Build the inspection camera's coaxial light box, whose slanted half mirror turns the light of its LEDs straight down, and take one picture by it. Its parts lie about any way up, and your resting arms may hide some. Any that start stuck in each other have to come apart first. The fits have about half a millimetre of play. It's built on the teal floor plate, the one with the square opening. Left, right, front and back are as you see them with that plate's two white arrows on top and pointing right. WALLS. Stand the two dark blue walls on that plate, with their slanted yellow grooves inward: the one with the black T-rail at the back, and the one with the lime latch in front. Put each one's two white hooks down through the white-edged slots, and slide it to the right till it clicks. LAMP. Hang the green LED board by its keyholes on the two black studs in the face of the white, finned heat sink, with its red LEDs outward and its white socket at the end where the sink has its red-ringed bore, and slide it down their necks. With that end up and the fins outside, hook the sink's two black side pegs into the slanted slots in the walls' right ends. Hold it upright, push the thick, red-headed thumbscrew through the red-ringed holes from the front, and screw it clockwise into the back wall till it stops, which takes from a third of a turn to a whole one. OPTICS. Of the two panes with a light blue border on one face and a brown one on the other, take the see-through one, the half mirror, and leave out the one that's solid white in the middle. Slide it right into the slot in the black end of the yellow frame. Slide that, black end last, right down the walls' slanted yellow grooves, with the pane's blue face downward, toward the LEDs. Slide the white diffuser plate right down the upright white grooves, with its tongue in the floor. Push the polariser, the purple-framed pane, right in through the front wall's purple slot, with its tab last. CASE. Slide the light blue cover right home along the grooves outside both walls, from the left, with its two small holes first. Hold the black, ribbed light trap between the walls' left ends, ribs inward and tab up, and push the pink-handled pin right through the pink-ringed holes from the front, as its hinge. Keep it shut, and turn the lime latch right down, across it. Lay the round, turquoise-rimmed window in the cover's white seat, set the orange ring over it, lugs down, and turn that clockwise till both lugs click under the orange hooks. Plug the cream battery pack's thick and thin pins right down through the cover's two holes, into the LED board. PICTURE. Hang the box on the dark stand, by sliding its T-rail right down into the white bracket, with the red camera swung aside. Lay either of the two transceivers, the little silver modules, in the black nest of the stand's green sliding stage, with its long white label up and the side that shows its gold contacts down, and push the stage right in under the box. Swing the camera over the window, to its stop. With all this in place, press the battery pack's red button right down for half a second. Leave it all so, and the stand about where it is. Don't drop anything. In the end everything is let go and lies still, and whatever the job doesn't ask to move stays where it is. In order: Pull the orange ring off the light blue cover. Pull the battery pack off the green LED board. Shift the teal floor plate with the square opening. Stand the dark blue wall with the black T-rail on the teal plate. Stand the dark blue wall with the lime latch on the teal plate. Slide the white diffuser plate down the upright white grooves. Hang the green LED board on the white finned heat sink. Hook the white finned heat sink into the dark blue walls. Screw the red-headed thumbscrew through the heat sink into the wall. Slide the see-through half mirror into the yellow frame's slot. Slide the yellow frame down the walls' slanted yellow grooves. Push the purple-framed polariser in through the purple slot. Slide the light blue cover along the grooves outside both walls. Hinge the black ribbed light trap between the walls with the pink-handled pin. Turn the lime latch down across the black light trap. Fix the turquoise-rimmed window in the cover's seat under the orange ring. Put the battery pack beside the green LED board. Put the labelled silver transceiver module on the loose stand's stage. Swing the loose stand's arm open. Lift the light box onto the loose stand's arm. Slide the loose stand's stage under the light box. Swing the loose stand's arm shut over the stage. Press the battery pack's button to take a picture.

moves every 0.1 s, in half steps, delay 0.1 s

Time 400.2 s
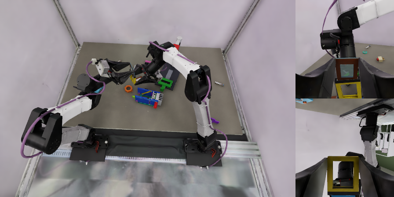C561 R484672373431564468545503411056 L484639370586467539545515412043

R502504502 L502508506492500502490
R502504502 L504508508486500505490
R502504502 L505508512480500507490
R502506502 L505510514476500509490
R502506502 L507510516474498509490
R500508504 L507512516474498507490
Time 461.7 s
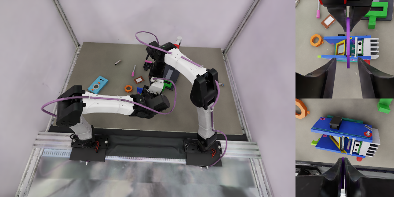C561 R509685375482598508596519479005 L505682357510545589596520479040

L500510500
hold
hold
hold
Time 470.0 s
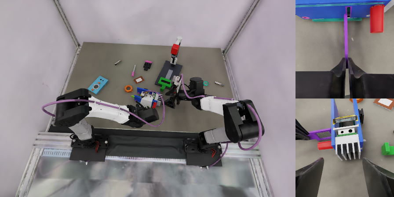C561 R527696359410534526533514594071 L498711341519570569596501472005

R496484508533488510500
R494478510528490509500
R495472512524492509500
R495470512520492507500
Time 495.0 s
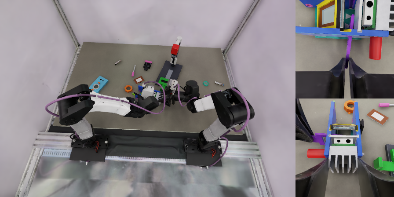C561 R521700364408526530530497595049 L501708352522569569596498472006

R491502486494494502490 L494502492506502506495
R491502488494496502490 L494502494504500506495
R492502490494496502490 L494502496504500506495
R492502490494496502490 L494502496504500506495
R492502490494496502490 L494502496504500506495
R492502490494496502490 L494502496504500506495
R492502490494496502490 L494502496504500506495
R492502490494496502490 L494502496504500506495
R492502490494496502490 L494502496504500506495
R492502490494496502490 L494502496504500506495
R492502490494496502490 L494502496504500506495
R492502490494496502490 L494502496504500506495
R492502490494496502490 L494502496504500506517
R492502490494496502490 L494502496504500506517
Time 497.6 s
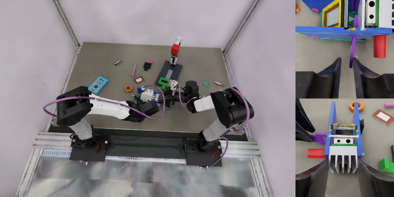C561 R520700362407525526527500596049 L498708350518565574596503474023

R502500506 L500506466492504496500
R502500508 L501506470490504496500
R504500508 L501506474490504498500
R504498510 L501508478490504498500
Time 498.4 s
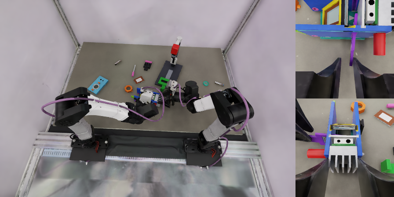C561 R520700361407525526527500596049 L498707348518564574597502475023

R502498508 L503508482490506500500
R502498508 L503510486490506500500
R500498506 L506510490492504500500
R500498504 L506508492494504500500
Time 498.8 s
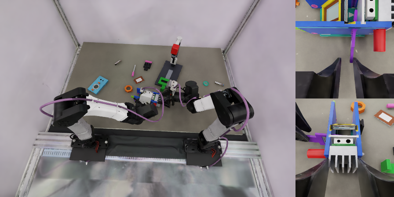C561 R520700361407525526527500596049 L497708347519566573596502473023

R500498504 L506504496
R502498506 L508502498
R502498506 L508500500
R502498506 L508500502
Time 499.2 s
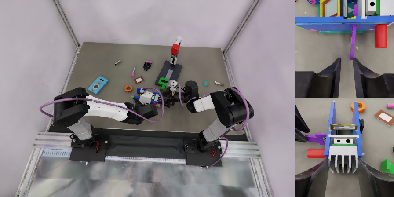C561 R520700361407525526527500596049 L497709346519568571596502472023

R500498504 L506498502
L506498504
R500498504 L506498502
R502498504 L508498502
R500498504 L506498504
R500498504 L506498502
L512500505498500498500
R502498504 L516504507494500500500
L520504507492500502500
L524502507492500502500
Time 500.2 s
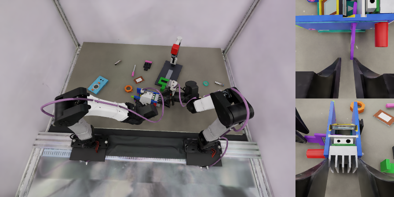C561 R520700362407525526527500596049 L497710346518570569596504472023

L523494517
L519490523
L513490525
L513490525
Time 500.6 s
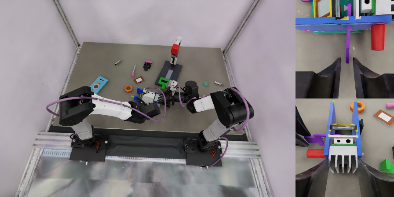C561 R520700362407525526527500596049 L499711347516572568596505472023

L517490527
L519488527
L519488523502500494500
L521486519502500492500
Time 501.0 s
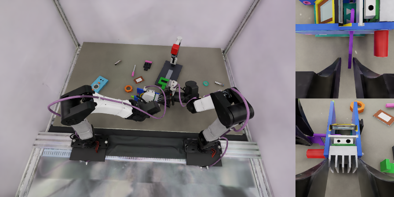C561 R520700362407526526527500596049 L499711349515572567596506472023

L521486515502500492500
L521486515502500492500
L521486515502500492500
L521486515502500492500
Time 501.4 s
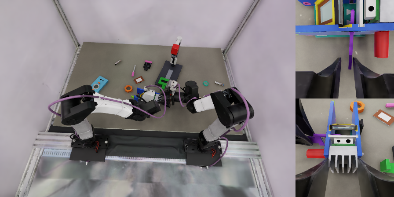C561 R520700362407526526527500596049 L499711349515573567596506471023

L519486513502498492500
L514490509502500492500
L508494504
hold
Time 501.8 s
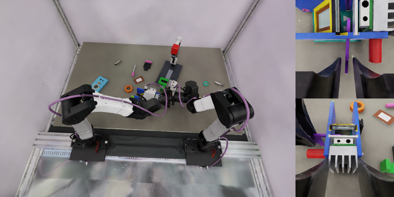C561 R520700362407526526527500596049 L501709351518571568596503472023

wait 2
L496502498
L496502498
L496502500
L496502498
L496502498
L496502498
L496502498
L496502498500500502478
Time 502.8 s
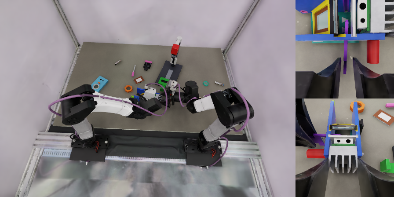C561 R520700362407526526527500596049 L502710351518571568596502471023

L498500500500500502478
L498500500500498500486
hold
hold
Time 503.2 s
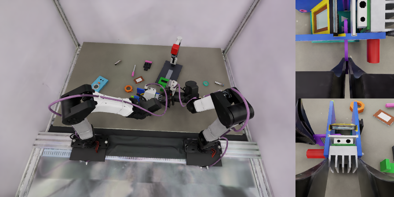C561 R520700362407526527527500596049 L502710351519572567596502471005

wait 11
L498498506
L500498510500502502496
L501498514
L503498518
L505498520
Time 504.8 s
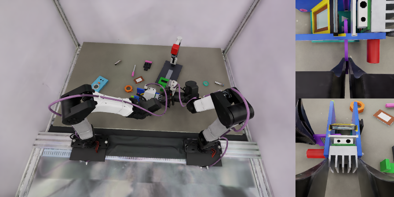C561 R520700362407526527527500596049 L502710351519572567596501472005

L505498524
L507498526
L507498528
L507498530
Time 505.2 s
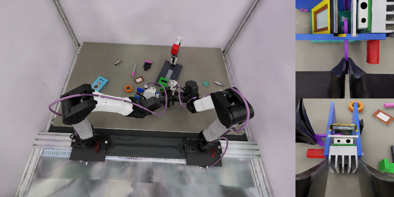C561 R520700362407526527528499596049 L502710352519572566596501472005

L507498530
L507498526
L507498522
L505498518
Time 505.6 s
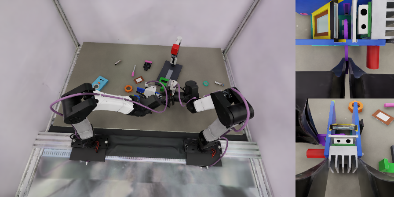C561 R520700362407526527528499596049 L502710354519572566596501472005

L505498518
L505498516
L505498516
L505498516
L502500510
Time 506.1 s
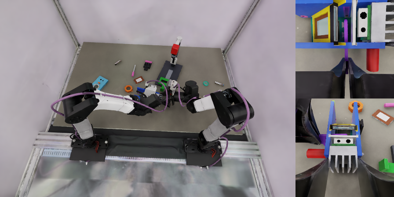C561 R520700362407526527528499596049 L503710355519572567596502471005

L500500506
hold
hold
L500498502496500498496
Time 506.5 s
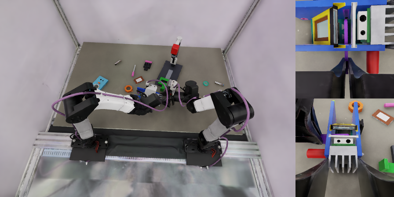C561 R520700362407526527528499596049 L503710355519572567596502471005

L500498502492502496496
L502498504494502496496
L502498504494502498496
L502498504
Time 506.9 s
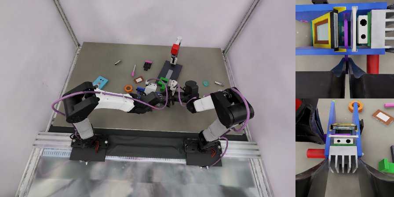C561 R520700362407526527528499596049 L503709357520573565595501470005

L502498506
L502498508
L502498508
L502498508
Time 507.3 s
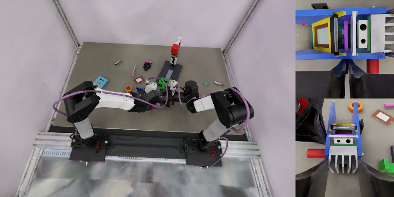C561 R520700362407526527528499596049 L504709358520574565595500470005

L502498508
L504498510
L505498512
L502498510
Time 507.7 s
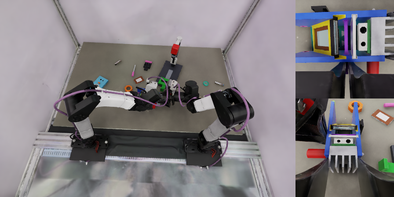C561 R520700362407526528529499596049 L504709359520574564595501469005

R498502496 L502498508
R498502496 L502498506
R498502496 L502498506
R498502496 L502498504
R498502496 L502498504
L500498504
L500498504
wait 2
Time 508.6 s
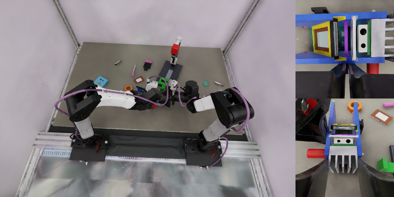C561 R520700363408526528529499596049 L504709360520574564595501469005

hold
L500498502502498500520
L500498502502498500520
L500498502502498500518
R498500496 L512496495
R498500496 L514496495
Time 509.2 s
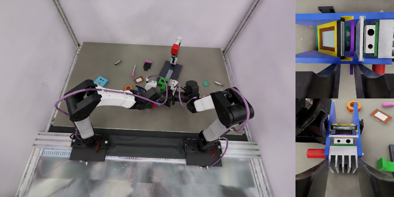C561 R521700363408526529529499596049 L503710361518575564596502471023

R498500496 L514496495
R498500496 L514496495
R498500496 L512496495
R498500496 L512496495
R498500496 L512496495
R498500496 L512496497500502494500
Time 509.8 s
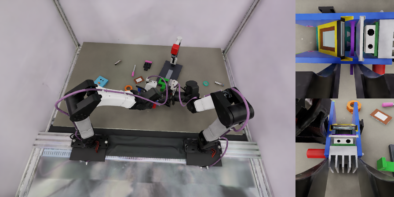C561 R521700363408526529529499596049 L502710361517574565596503471023

L510496498500502494500
L510498500
L510496498
L510498500
L508498500
L508498500
L506498500
L504498498
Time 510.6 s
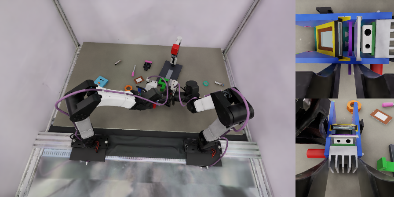C561 R521700363408526529529499596049 L504709360519574565595502470023

hold
hold
hold
hold
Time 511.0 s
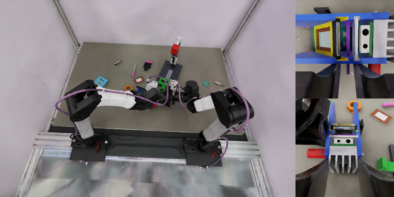C561 R521700363408526529529499596049 L504709360520574564595501470023

hold
L493486486500500500515
L489474473500500500515
L487456469500500502511
L480440465
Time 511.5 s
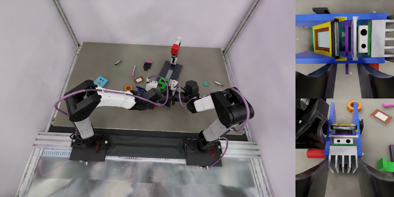C561 R520700362407526528528499596049 L506707359522573565595498470038

L465440478496498510500
R502500506 L455442490493500516500
R504500508 L433444515487502523500
R504500510 L414446534481506529500
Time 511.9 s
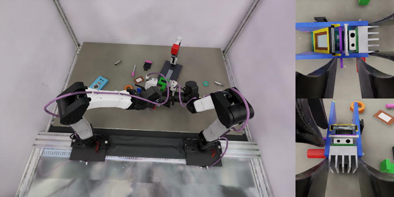C561 R520700361407525526527500596049 L507696359526570567595493470038

R504500510 L392460543476508533500
R504500510 L386474535474514535500
R504500510 L389488519470520533500
R504500510 L390504509469524531500
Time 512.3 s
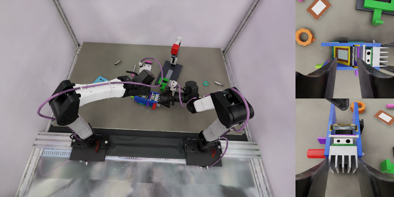C561 R520700361407525526527500596049 L495688372521573565597495474038

R504500510 L392512509469526527500
R504500510 L394516509469526523500
R504500510 L398520505471528519500
R504500508 L400522503473528517500
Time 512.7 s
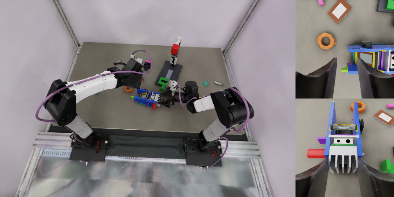C561 R520700361407525526527500596049 L482688381519578559596498472038

R504500508 L404520499475530513500
R502500508 L431518481476528511500
R502500508 L431520477478528509500
R502500506 L429522475478528507500
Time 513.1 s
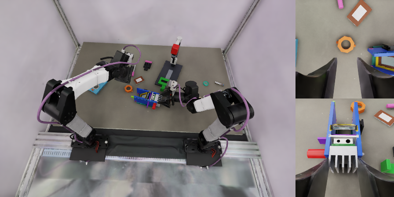C561 R520700361407525526527500596049 L470688388520580557595499467038

R502500506 L413524482478528505500
R500500506 L427524477480522505500
R500500506 L431524473482524503500
R500500506 L436524467484528501500
